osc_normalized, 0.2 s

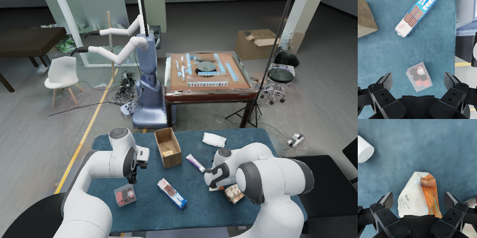R 430 -194 33, -1 0 -100, -14 -99 0, 85. L 332 256 323, 2 -1 -100, -100 -1 -2, 85. Camera -87 25 1148, 70 2 -72, 2 -100 -1

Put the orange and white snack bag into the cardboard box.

[0.000, 0.000, -0.031, 0.000, 0.000, 0.000, -1.00, 0.000, 0.000, 0.000, 0.000, 0.000, 0.000, -1.00]
